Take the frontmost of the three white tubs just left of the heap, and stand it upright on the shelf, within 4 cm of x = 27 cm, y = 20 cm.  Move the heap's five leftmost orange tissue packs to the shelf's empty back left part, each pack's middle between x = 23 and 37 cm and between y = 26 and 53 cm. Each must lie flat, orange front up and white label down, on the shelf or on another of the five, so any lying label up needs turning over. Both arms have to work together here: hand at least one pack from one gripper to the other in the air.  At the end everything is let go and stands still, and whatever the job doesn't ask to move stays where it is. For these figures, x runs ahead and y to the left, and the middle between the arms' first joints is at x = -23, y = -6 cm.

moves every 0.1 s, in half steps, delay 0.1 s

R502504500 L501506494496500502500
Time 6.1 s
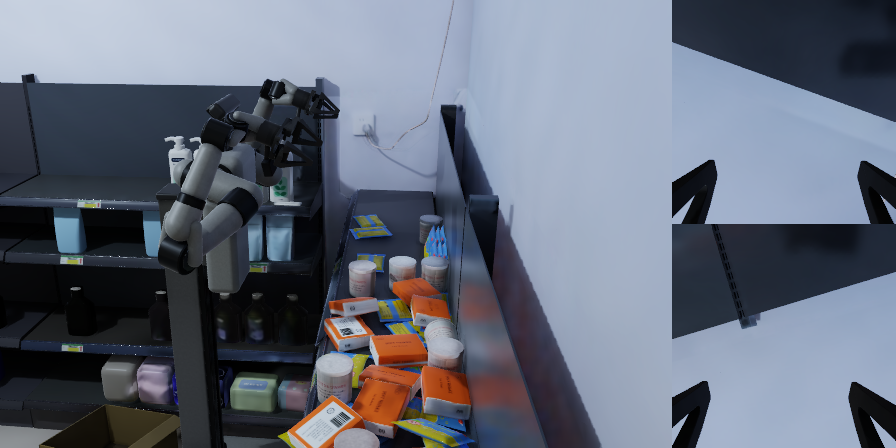C519 R486589629593536489522471593089e407640598 L499589757593536492496532595089e421638803

R504508500502500504500 L501508490494498505500
R508516499507502505500 L502520478489496511500
R510522499507504509500e472492503 L503532472484496518500
R516532496509506513500e468488501 L504544461480494524500
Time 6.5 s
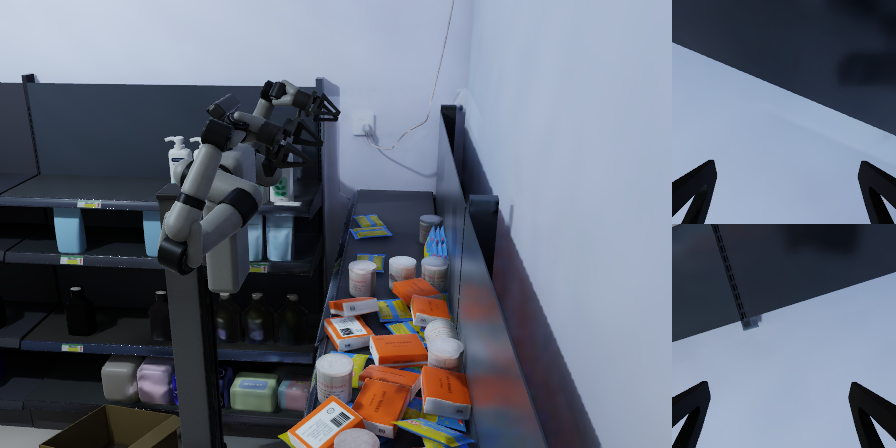C519 R487590629592537488524470592089e407640598 L500592754591540490493539592090e421638803

R520538498510506515500 L505548455477492527500
R524546496512506517500 L507552451477492528500
R522546496514508517500 L505552451477494528500
R524550496512508519500 L505552451475494529500
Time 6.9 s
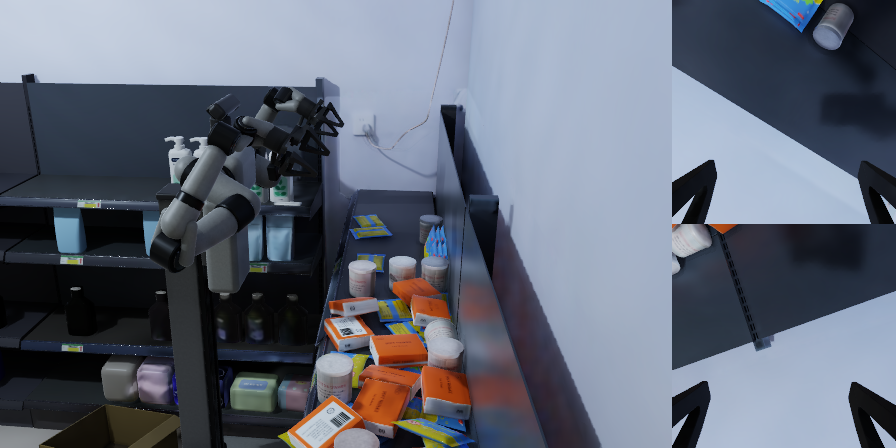C519 R490597628588546487531466589089e403639598 L501601745583554486480552583090e420636804

R521550494512508519500e484486500 L505554451475492527500
R522550496512510519500e482484500 L507554451475492527500
R522550496512508519500 L507552449475494527500
R524550496512508519500 L507550449475496529500
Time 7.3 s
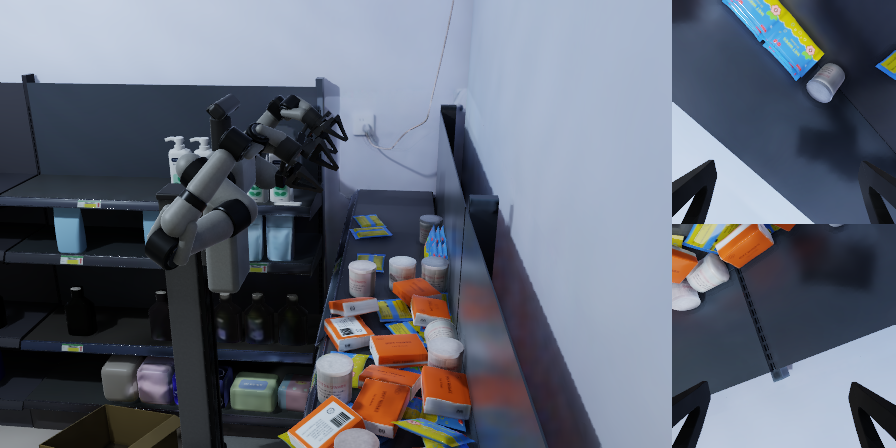C519 R495607627580558485542464584089e401637598 L502613734571567478463562569090e422633805

R521550494514510519500 L505554449475496529500
R519550494512510519500 L505552447475494527500
R517550492512510521500 L505554447475494529500
R517550492510510521500 L505554447477494528500
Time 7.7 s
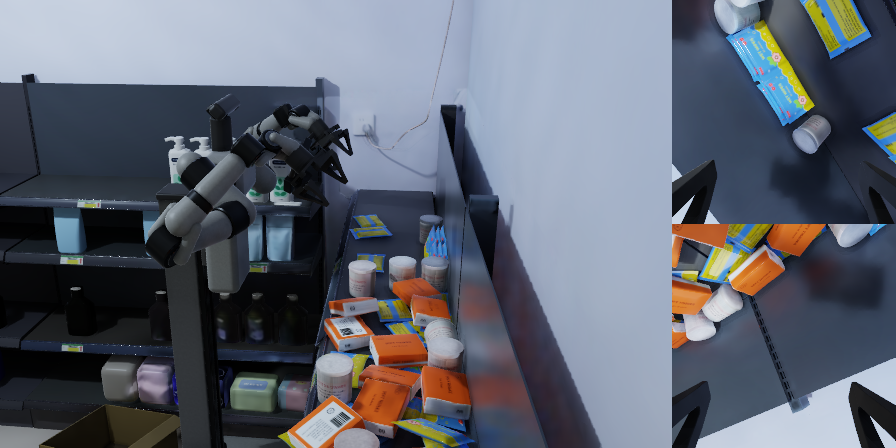C519 R499615626573567486550462578089e401635597 L504621726560574468449565556090e425628805

R517550492510510521500 L503552447475494529500
R515552492510510519500 L503554447475494529500
R515552492510510521500 L505554449475494529500
R513552491510510521500 L505554449475496529500
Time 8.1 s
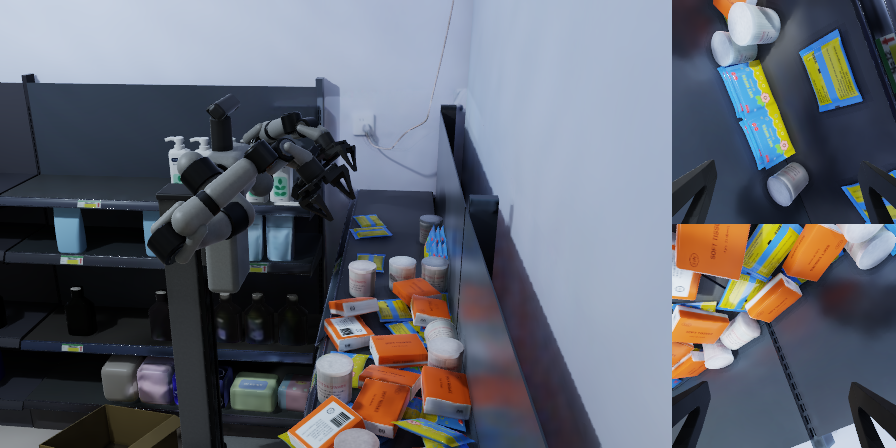C519 R502625625561578487561465571089e404633596 L505633714545577456433562540090e432624805

R513550489510510521500 L505552449475494529500
R511550489510512521500 L507548451473492527500
R511550489510512521500 L507548449473494527500
R509552489508512521500 L507552449473494529500e544476494
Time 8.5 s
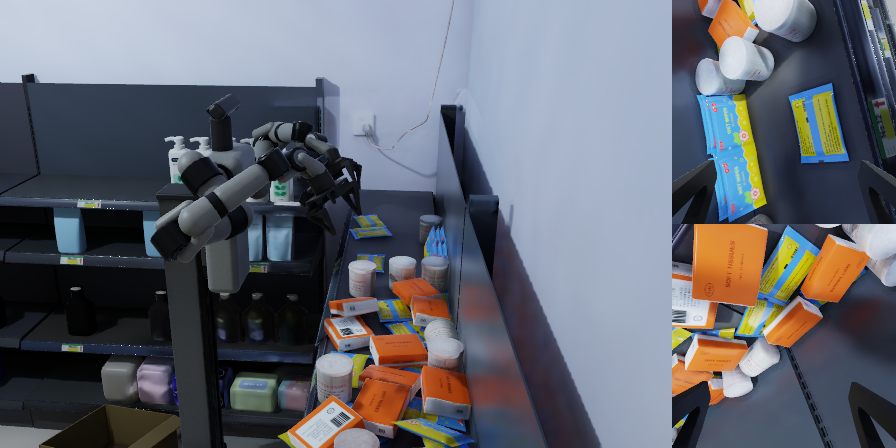C519 R505633624551585488569468565089e406631595 L505642706534576444422556527090e439621804

R507552487508514523500 L507552449475492529500e547472491
R505552487508514523500 L505538447476496523500
R505552487508512521500 L506532445474496523500
R503552486506512521500 L507550451473492529500
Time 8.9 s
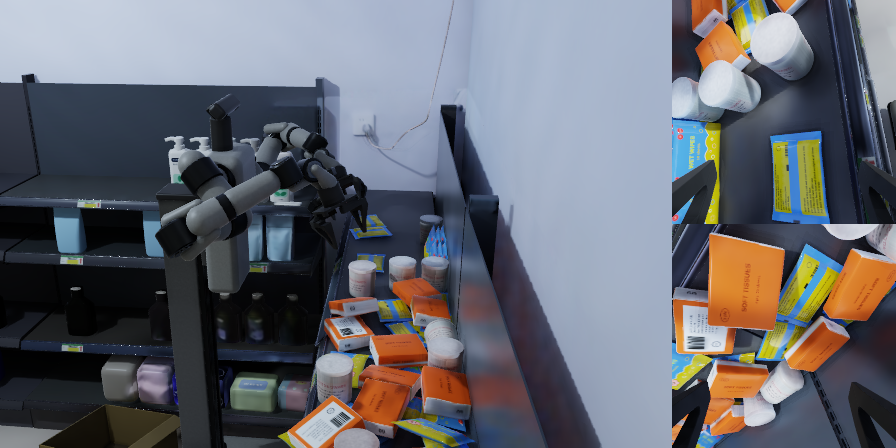C519 R506643621537592489578475557089e409629594 L507651696523569432411543513090e447619802

R501552486506514523500 L501554448473494529500e548488481
R499550486506516523500 L505550449475494529500e550486479
R499552486506514523500 L509542449476494525500
R499552486506514521500 L510534445472494523500
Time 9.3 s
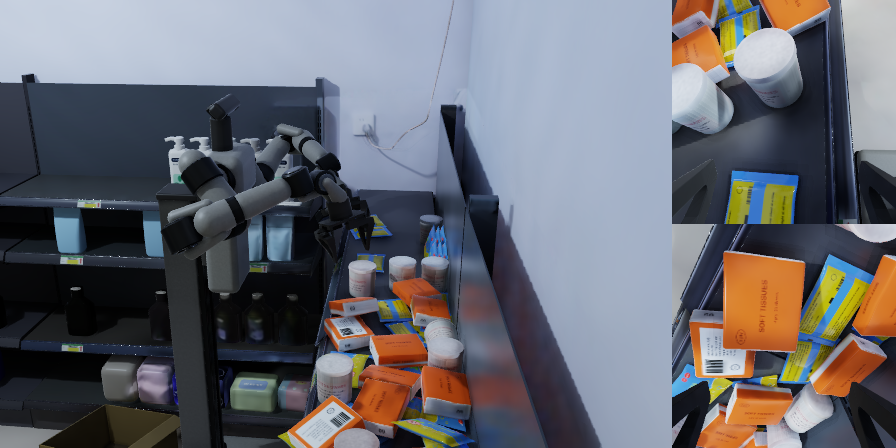C519 R507653618521597491587486548089e412627593 L508662684513557419403524501089e457618798

R497550488506512519500 L505552453475494529500
R495532492503508512500 L501532470486498518500
R497534494501506508500 L506514479491498507500
R499538492501506508500 L508510483491496507500e528478479
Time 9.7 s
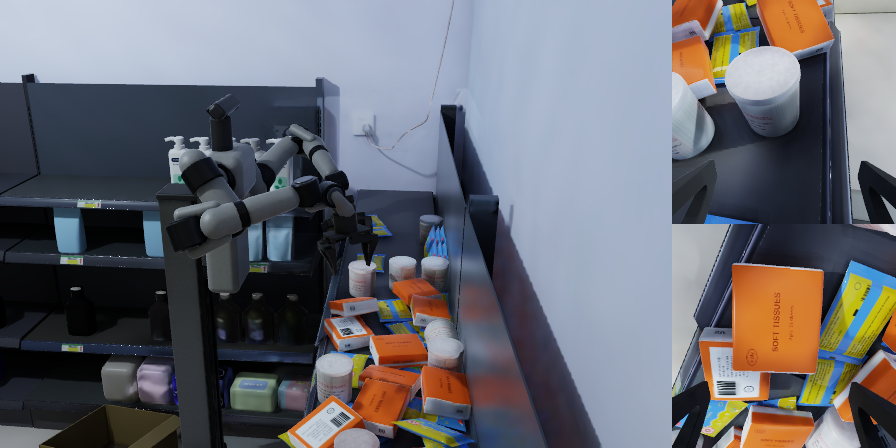C519 R507660617513599492590492543089e414626593 L508669678508549413401510496089e464617793

R497544494503504508500 L506516483493498509500e532474477
R500534496503504506500 L505508485494500505500
R500526496 L505498485494500501500
R502522496502504504500 L507504491494498503500e520476482
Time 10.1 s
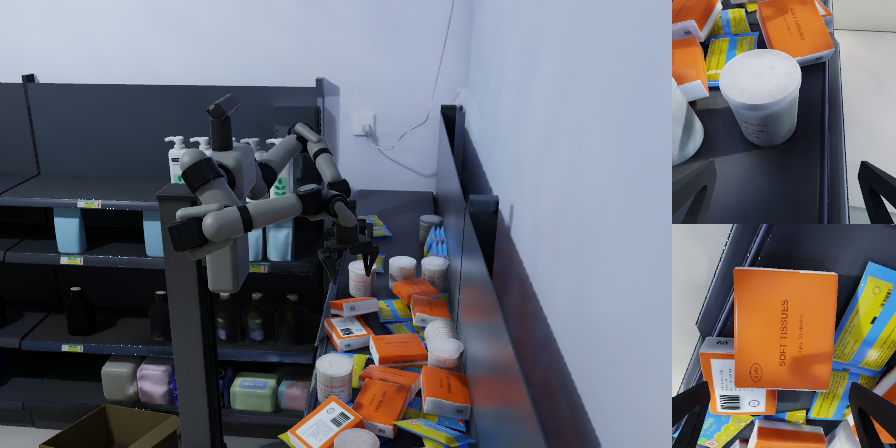C519 R507666616509599492591496541089e415627593 L509672676506545411400504495089e469615790

R500520496 L505504491e524466477
R500520498 L503504494500500502500
R500518498 L503490488496500498500
R500518498502502504500 L503500492496498502500e518474478
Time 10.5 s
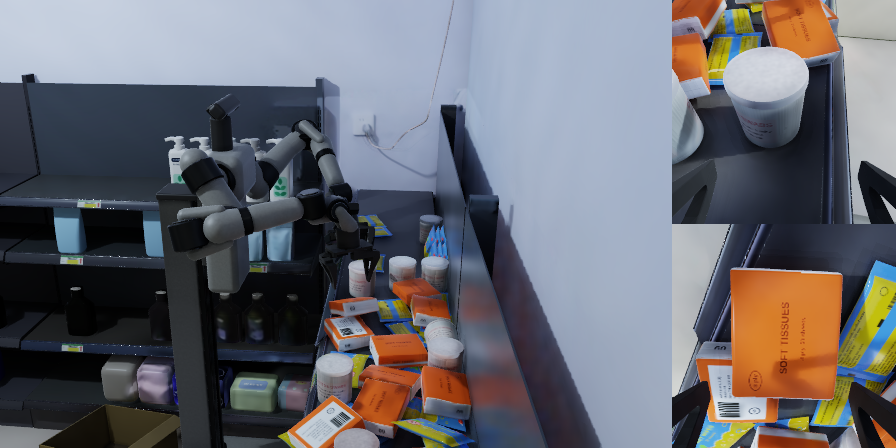C519 R507669615508599492592496540089e415627593 L509674675506543410400501493089e472612787

R500518498e505494493 L503502492e521466474
R500512498 L504502496
R502494502 L501492494
R508484499 L502494498
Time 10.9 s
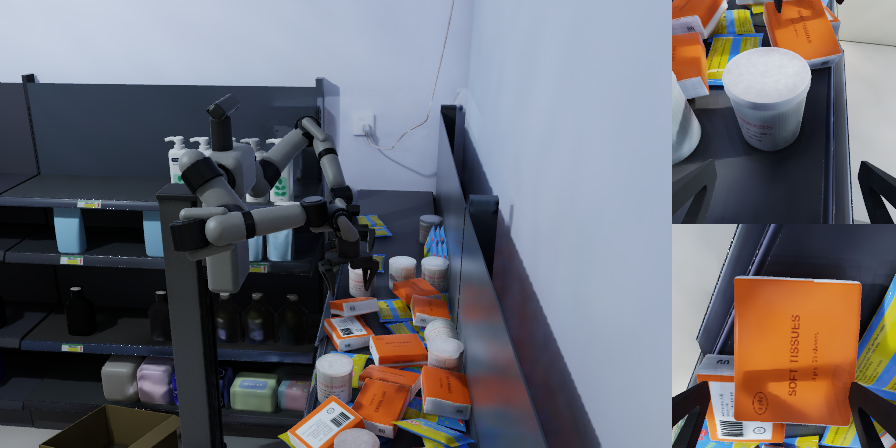C519 R506672615505600493592499539089e416627592 L510675674507542409400499492089e474609784

R502496500 L502496498
L502496498
L502496498
L502496500
hold
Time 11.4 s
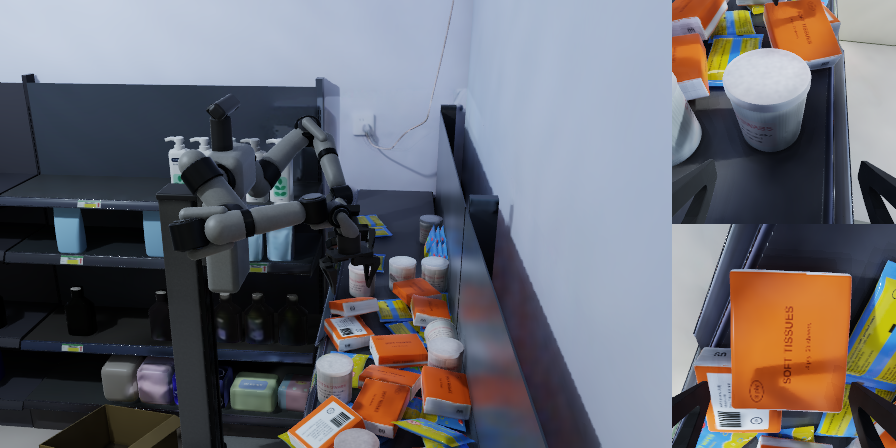C519 R507672615505600493592498539089e416626592 L510675674507541409400499492089e474608784

hold
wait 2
R502502502 L505502491
R502504502498502500500 L510504483
R504508504496502498500 L518508464
